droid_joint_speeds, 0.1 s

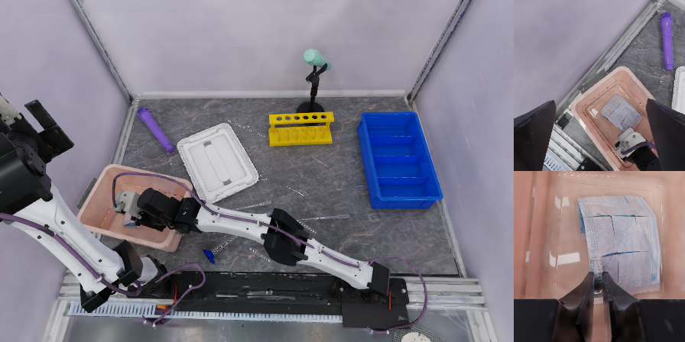R joints 75 155 145 -24 0 -9, 185 363 76, 21 80 -56, 98 -18 11, 9. L joints 39 78 136 -87 -1 0, 184 459 465, 67 56 -49, 64 -77 0, 85. Camera -154 -13 967, 50 4 -87, 3 -100 -4

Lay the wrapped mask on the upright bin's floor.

[-0.01, 0.00, -0.01, 0.00, 0.00, 0.00, 0.96, 0.00, 0.00, 0.00, 0.00, 0.00, 0.00, 0.00]
